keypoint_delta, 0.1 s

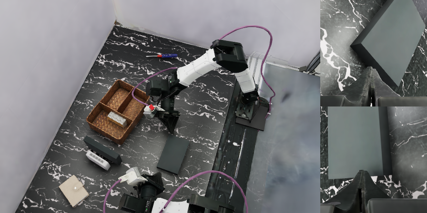R 42 1108 456, -8 43 -90, -74 58 35, 0. L -14 1111 268, 7 39 92, 68 -70 24, 0. Camera 1166, 0 89 46, 100 0 0

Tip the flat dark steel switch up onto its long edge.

R514503513494489497496492497 L497498502499500500498500501
